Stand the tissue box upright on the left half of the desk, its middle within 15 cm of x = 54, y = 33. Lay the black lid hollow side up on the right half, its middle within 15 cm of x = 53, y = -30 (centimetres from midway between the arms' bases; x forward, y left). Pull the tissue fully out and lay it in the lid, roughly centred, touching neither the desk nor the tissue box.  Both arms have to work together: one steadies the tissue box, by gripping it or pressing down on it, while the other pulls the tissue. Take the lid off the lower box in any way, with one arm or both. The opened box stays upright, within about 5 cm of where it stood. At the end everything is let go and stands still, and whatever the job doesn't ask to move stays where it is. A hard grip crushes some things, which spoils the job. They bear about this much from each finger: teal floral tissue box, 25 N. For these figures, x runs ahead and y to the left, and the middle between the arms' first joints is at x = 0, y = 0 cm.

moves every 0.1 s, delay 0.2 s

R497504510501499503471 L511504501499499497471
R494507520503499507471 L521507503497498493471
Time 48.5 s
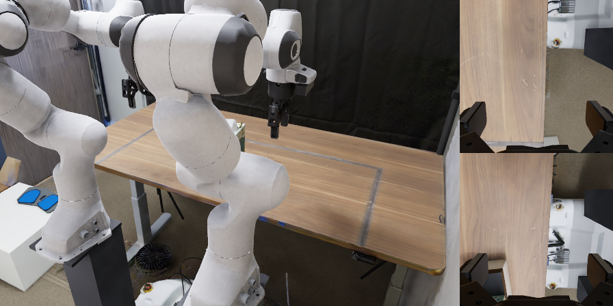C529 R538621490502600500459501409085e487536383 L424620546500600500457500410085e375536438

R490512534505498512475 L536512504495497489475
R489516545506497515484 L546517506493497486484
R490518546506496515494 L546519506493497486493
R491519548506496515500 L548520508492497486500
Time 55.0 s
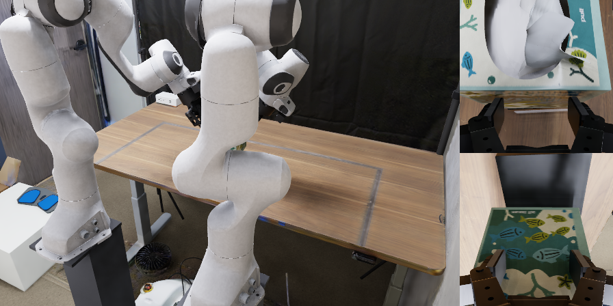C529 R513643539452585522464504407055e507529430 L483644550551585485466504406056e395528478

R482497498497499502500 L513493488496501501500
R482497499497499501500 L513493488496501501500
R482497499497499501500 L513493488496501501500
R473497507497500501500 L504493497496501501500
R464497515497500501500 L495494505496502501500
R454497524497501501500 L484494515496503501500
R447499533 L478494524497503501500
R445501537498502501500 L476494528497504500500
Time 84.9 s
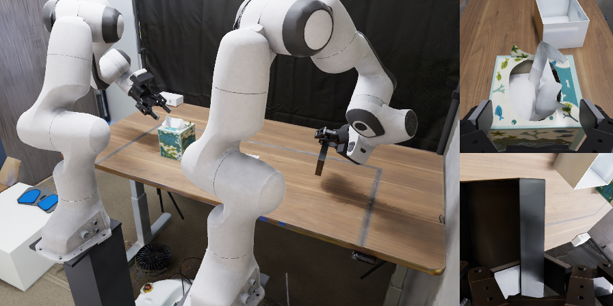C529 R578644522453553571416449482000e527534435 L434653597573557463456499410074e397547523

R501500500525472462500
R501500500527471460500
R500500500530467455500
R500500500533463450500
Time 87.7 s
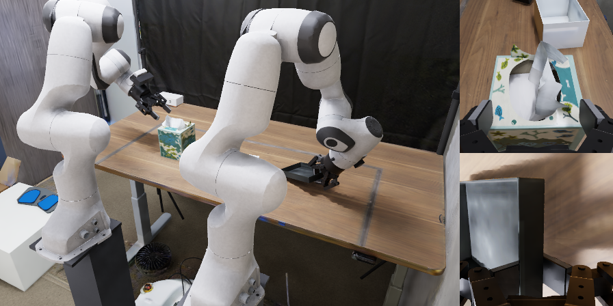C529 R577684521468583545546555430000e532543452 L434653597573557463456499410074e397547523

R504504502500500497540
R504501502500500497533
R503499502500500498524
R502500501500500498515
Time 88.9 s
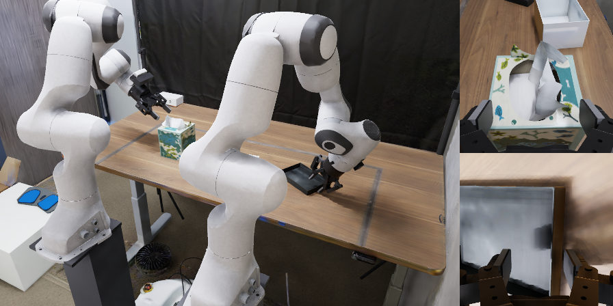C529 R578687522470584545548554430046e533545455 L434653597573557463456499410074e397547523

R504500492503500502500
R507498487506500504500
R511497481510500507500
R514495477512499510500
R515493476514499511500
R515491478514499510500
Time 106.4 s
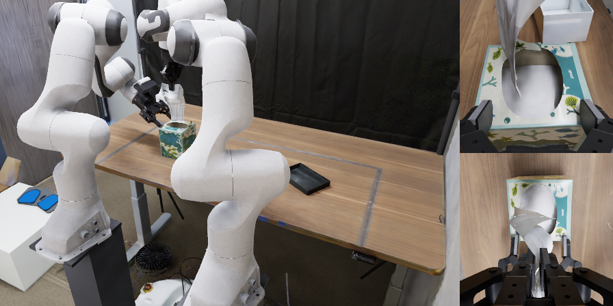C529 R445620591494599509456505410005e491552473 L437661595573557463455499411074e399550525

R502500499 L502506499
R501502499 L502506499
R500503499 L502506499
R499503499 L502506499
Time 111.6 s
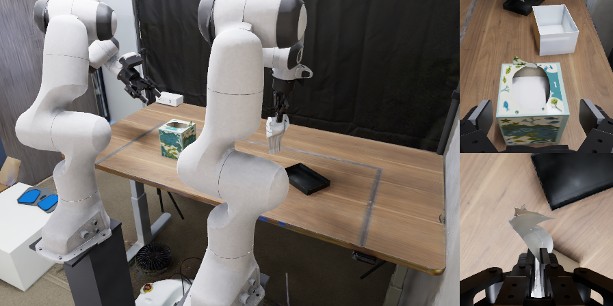C529 R547637550494600505521507402005e513532441 L423637601573557462455498411074e392545521

R529513496503495499495
R525513498503495499495
R524513499503495499495
R523512500503495500495
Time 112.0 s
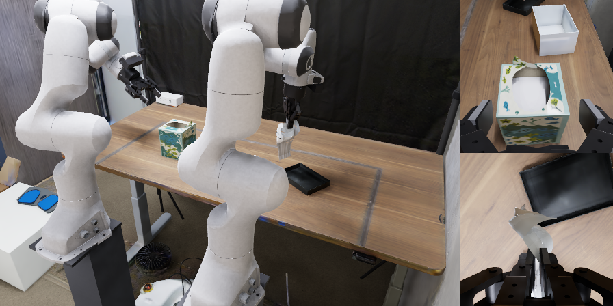C529 R555641546494600506526507404005e514533441 L423637601573557462455498411074e392545521

R521510501503496500495
R517507503502497499495
R514505504502497499495
R513505505502497499495
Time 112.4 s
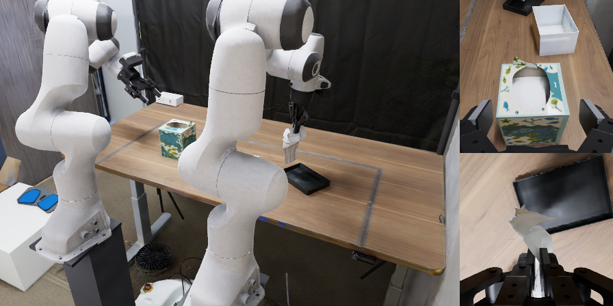C529 R561644543494600506530508405005e516533442 L423637601573557462455498411074e392545521

R513504505502497499495
R514505505503498499495
R515505504503498499495
R513504505502498499495
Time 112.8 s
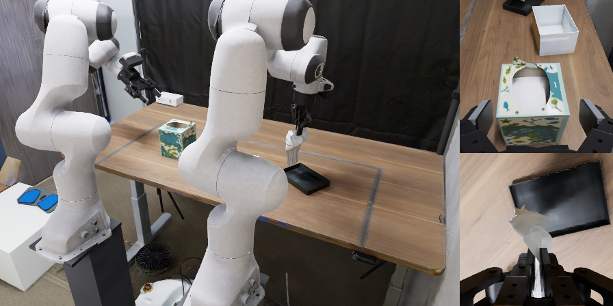C529 R562645542494600506531508405005e517534442 L424637601573557462455499411074e392545521

R511503505
R508502506
R507501507
R506500508
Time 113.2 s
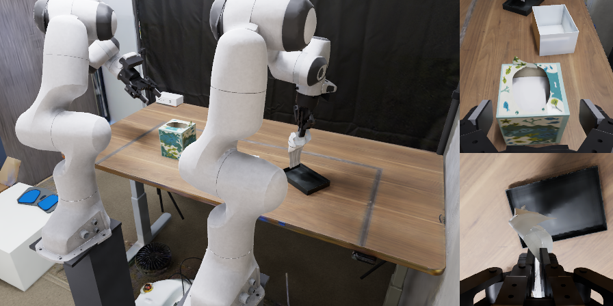C529 R564647542494600506532508406005e518534443 L424637601573557462455499411074e392545521

R506500508
R506500507
R504500506
R502500505
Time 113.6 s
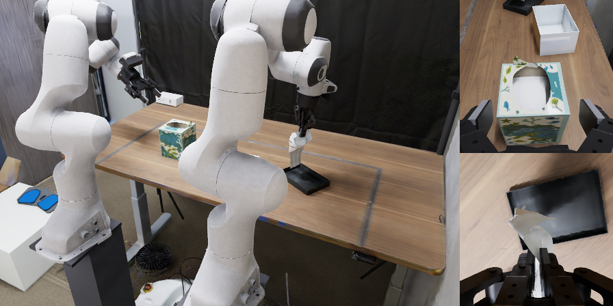C529 R565647542494600507533508406005e518534443 L423637602573557462455499411074e392545521

R500499505
R499499503
hold
hold
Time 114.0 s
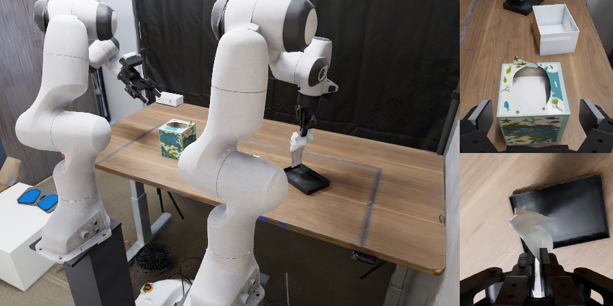C529 R566647543495600508533509406005e518534444 L423637602573557462455499411074e392545521

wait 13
R499513499501500500495
R499525498502499501495
R501539498503499502495
R504549498505498502495
R506542498505499501495
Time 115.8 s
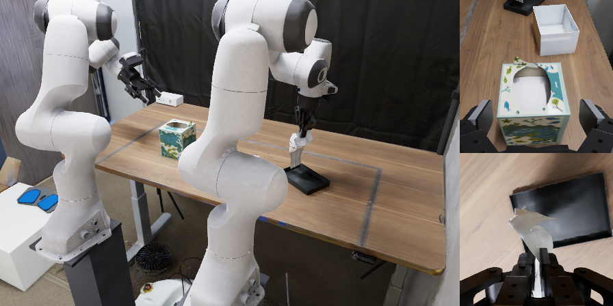C529 R566649543493599508533510406005e519535445 L424637602573557463455499411074e392545521

R509541494507499502495
R512539490510499503495
R514539486512499505495
R516541482513499505495
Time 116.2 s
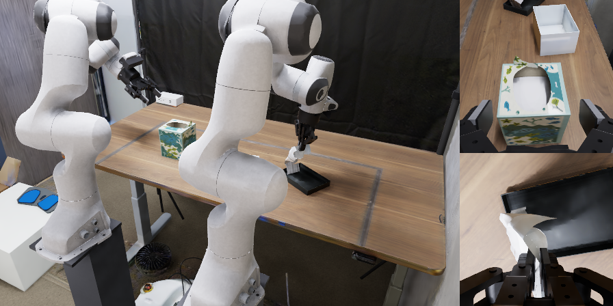C529 R567663542489598513533516407005e523538449 L424637602573557463455499411074e392545521

R516538480511499504495
R515534481510499503495
R514529481508499502495
R514525482508499502495
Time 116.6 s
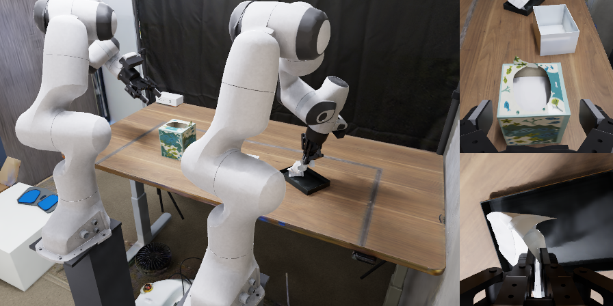C529 R571675535482595524531528409005e529540449 L424637602573557463455499411074e392545521

R513522483507499501495
R513520485506499501495
R509514491504500499495
R505509497503500499495
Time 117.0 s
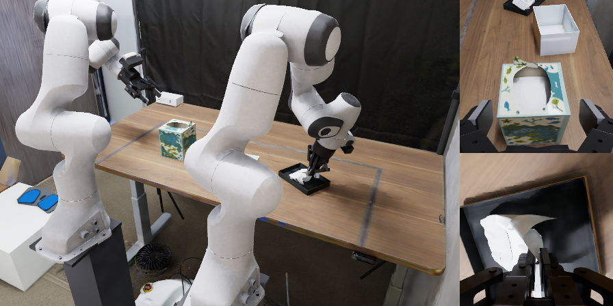C529 R575681529478593529530535411005e533542449 L424637602573557463455499411074e392545521

R502505501502499498531
R500505502501499498531
R500504502501499498529
R501504502501500498519
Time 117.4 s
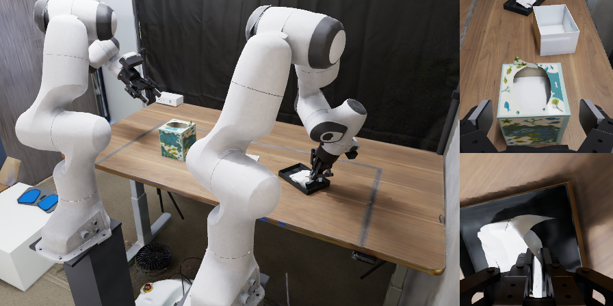C529 R576682527477592531530537412012e536543448 L424637602573557463455499411074e392545521

R501503501501500498510
R501502500
hold
hold
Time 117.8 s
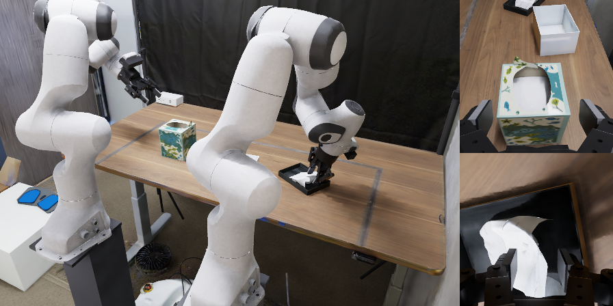C529 R576683528479592532530537412036e536543449 L424637602573557463455499411074e392545521

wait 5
R502489496
R504479493
R505467491499500500539
R504457488498499500539
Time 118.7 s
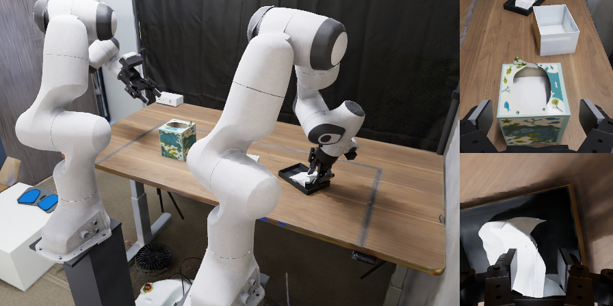C529 R577683528479592532531537412036e536543448 L424637602573557463455499411074e392545521

R498445492493499498535
R492436497488500495526
R486430503484501493517
R481428509482501492508
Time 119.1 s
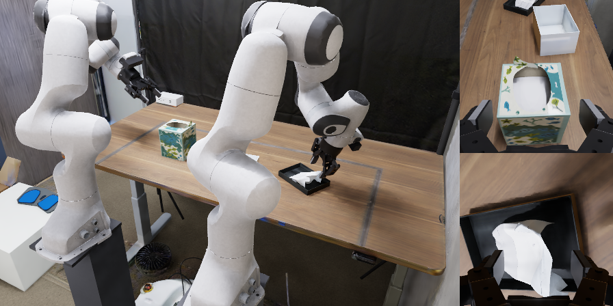C529 R580671528482594530533534412067e530538444 L424637602573557463455499411074e392545521

R483440508485502493500
R489453504487502494500
R497473497490503497500
R503488491492503499500
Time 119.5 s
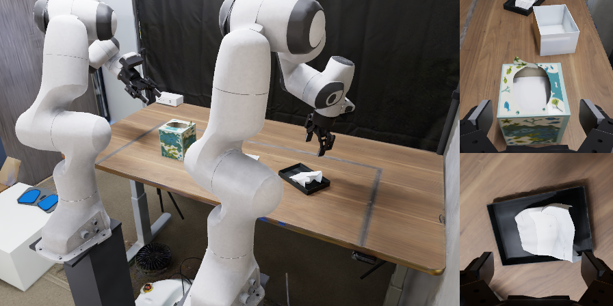C529 R574654533489598519536522409075e521534439 L424637602573557463455499411074e392545521

R506496490494503500500
R506499490495503500500
R504499492495502500500
R503498493495502500500
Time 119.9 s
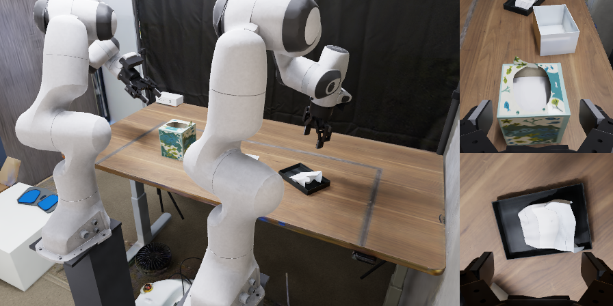C529 R573650533491598516536518408075e519533438 L424637602573557463455499411074e392545521

R502498496497502500500
R501497499
hold
hold
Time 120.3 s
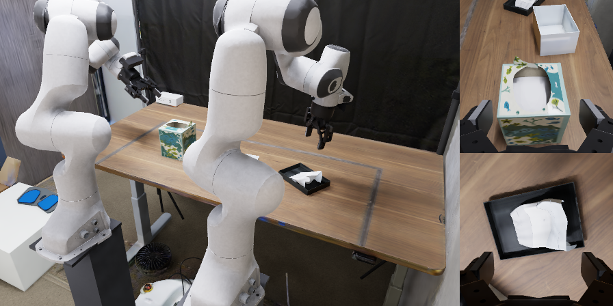C529 R574650531492599513534515407075e519533438 L424637602573557463455499411074e392545521

hold
hold
hold
hold
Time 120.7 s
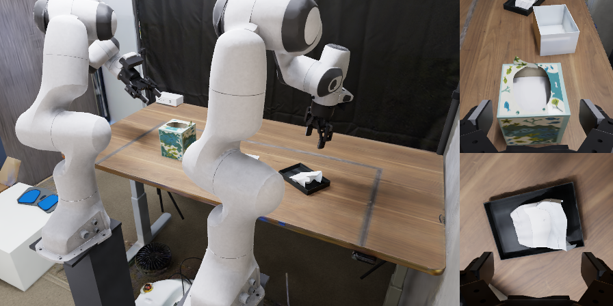C529 R574649531492599512534514407075e519533438 L424637602573557463455499411074e392545521

hold
hold
hold
hold
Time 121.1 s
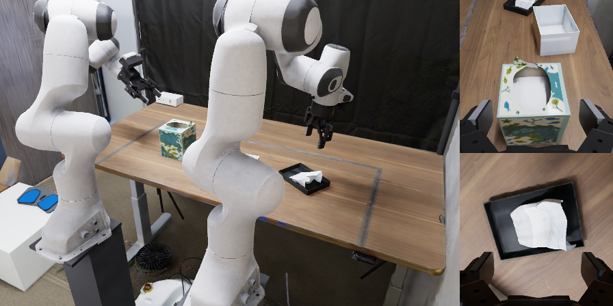C529 R574649531492599512534514407075e519533438 L424637602573557463455499411074e392545521

hold
hold
hold
hold
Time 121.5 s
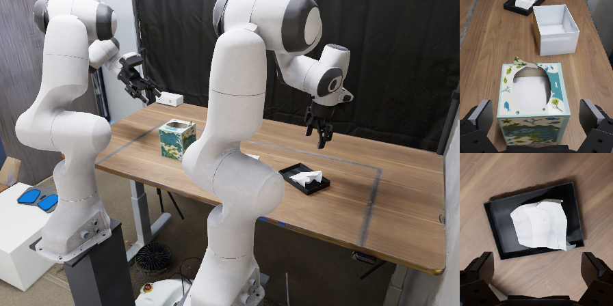C529 R574649531492599512534514407075e519533438 L424637602573557463455499411074e392545521

hold
hold
hold
hold
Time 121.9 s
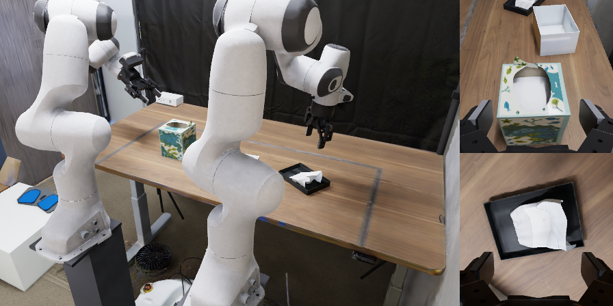C529 R574649531492599512534514407075e519533438 L424637602573557463455499411074e392545521

done
